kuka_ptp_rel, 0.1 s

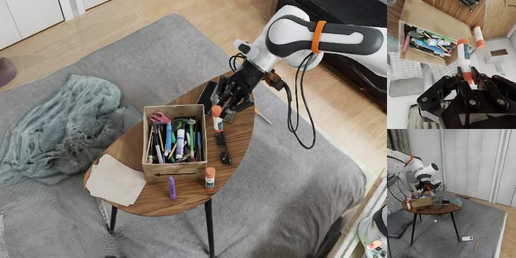R joints -1 0 4 -117 51 118 -92, 576 186 223, 16 70 -69, -96 27 6, 25. Camera 176 764 1054, 40 -46 -79, -75 -66 0

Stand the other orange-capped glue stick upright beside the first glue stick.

PTP_REL {A1 1.01, A2 0.11, A3 0.38, A4 -2.83, A5 4.41, A6 1.74, A7 -4.55}
GRIP(0.1)
